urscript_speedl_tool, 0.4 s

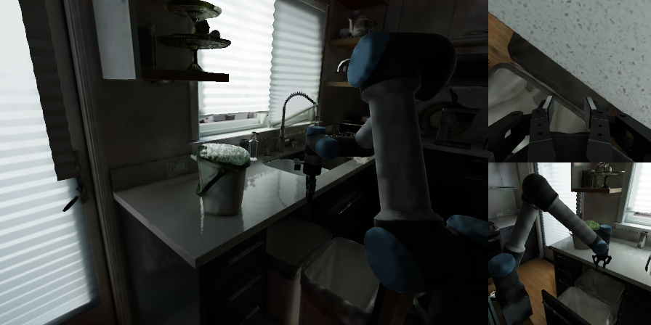R 295 456 986, 0 100 0, 14 1 99, 38. Camera 479, 1 30 95, 100 -3 0

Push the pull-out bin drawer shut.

speedl(in_tool([-0.266, -0.023, 0.012, 0.03, 0.07, 0.27]), a=5)
rq_move(141)
